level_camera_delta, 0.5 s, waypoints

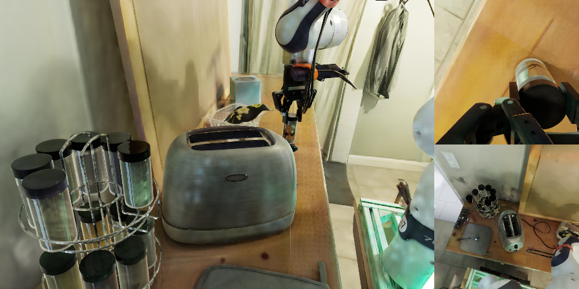R 231 339 864, 0 100 -1, -95 0 -30, 44. Camera 422, -1 44 90, 100 1 0

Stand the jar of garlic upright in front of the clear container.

R503503501501499500460
